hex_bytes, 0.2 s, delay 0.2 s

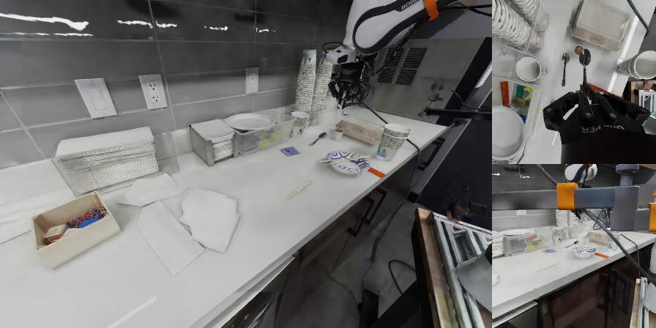R 390 198 754, 14 97 21, 78 3 -63, 14. Camera 402, 0 54 84, 100 -1 0

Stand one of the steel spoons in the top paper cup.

886A5672A81E6407FEFE9
